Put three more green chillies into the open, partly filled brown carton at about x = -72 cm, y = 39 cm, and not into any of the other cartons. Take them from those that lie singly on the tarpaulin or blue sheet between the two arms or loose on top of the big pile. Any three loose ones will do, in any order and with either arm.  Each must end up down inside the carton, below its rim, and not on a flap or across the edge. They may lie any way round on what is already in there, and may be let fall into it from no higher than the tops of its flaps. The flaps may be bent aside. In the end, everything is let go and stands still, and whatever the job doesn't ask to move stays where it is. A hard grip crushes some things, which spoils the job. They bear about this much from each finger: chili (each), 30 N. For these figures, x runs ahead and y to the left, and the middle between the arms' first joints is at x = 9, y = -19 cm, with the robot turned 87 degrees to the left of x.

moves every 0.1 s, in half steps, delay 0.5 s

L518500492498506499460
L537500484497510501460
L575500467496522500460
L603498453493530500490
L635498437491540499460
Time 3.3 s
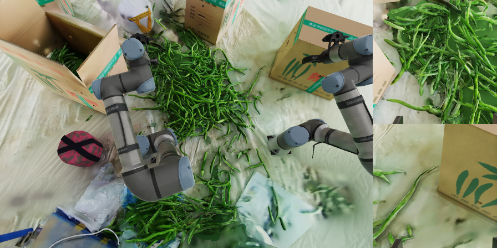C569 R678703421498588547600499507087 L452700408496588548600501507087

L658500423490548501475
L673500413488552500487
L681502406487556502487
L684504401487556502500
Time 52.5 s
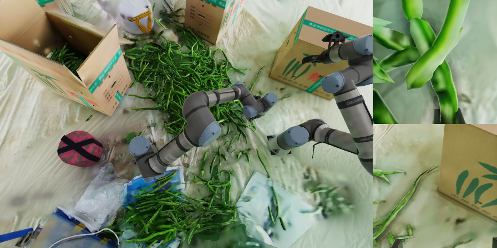C569 R678703421498588547600499507087 L625801371500600500598500518017

L495396481
L481390493
L472400500
L467408504
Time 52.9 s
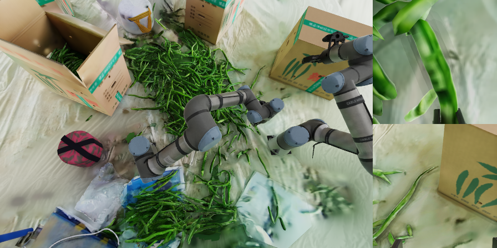C569 R678703421498588547600499507087 L629797360500600500598500518017

L474434506
L480456502
L488474500
L494486499
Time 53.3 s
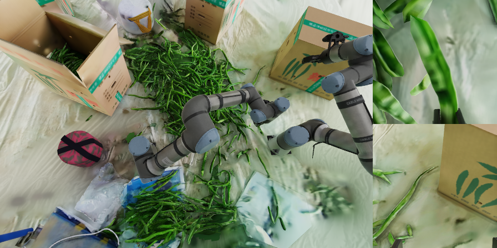C569 R678703421498588547600499507087 L629786357500600500598500518017

L498492499
L498494499
L500496500
hold
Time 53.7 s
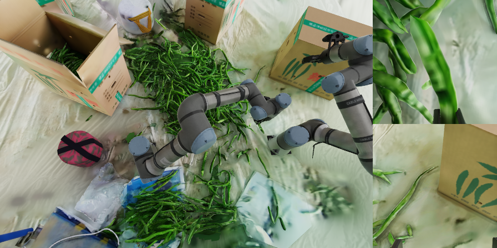C569 R678703421498588547600499507087 L626778358500600500598500518017

hold
hold
L491482504
L480466507
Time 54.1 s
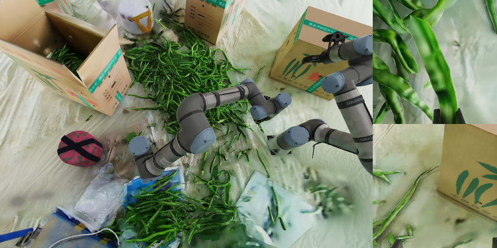C569 R678703421498588547600499507087 L626777357500600500598500518017

L461434512
L442410517502498501500
L412372525
L389344533503496502500
L364326539506494501500
L350316543506494501500
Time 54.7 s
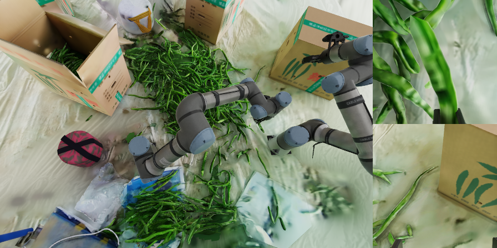C569 R678703421498588547600499507087 L625774358500600500598500518017

L337314547506494501500
L331316548506494501500
L323322550505494503500
L318328552505494503500
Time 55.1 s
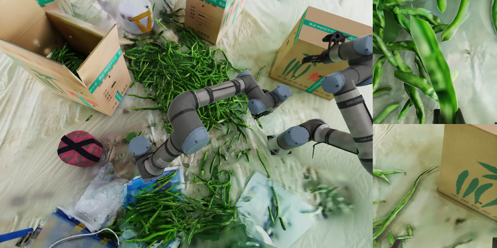C569 R678703421498588547600499507087 L616760361500600501598500519017

L310334552505494503500
L307340555505492503500
L301346556506492501500
L299352557506492501500
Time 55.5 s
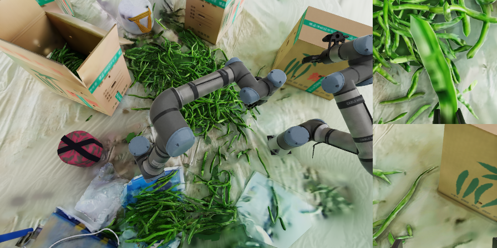C569 R678703421498588547600499507087 L597737366500600504598499522017

L293358558506492501500
L289364558505492503500
L287370557505492503500
L284372558505492503500
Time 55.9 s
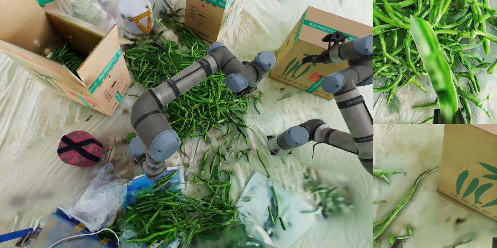C569 R678703421498588547600499507087 L575716373499600506597500524017

L281378556505492503500
L278382557505492503500
L275388555503492502500
L271394553503492502500
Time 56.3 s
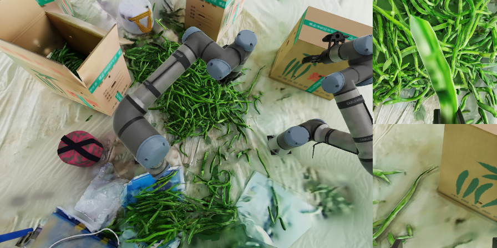C569 R678703421498588547600499507087 L550699380498600508596500528017

L269400552503492502500
L268406551504492500500
L264412549504492500500
L261418549504492500500
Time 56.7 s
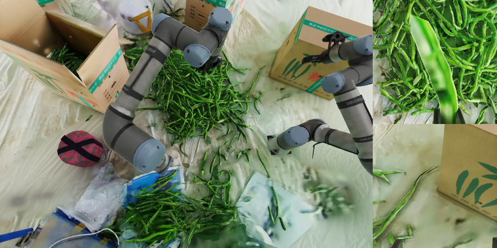C569 R678703421498588547600499507087 L524684388497599510595500531017

L260424548503492502500
L258428547503492502500
L255434548503492502500
L253438547503492502500
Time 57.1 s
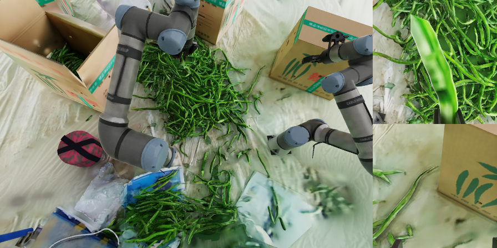C569 R678703421498588547600499507087 L496671394496599512594500534017

L251446551503492502500
L250450552503494502500
L249456554502494501500
L248462556502494501500
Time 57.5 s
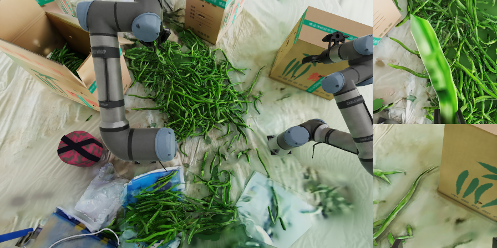C569 R678703421498588547600499507087 L467661401495599513593500537017

L248470560502494501500
L247476562502494501500
L247490566502494501500
L248502569
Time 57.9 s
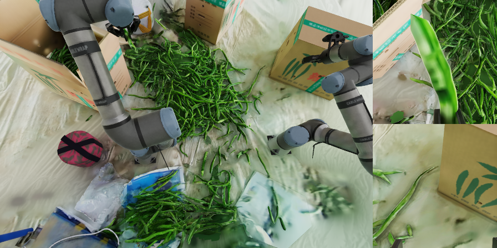C569 R678703421498588547600499507087 L438654407494599515592500540017

L255538569500496500500
L265570567
L295620559500496500500
L322660552
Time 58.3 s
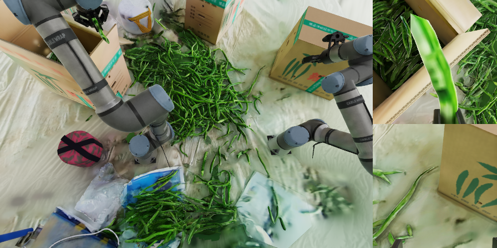C569 R678703421498588547600499507087 L408650414493599516591500542017

L369678540
L405684528
L442656517
L466630511
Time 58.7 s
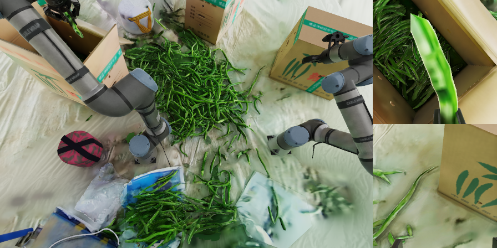C569 R678703421498588547600499507087 L379652422492598516590500544017

L483590506
L491558504
L495532501
L497518501
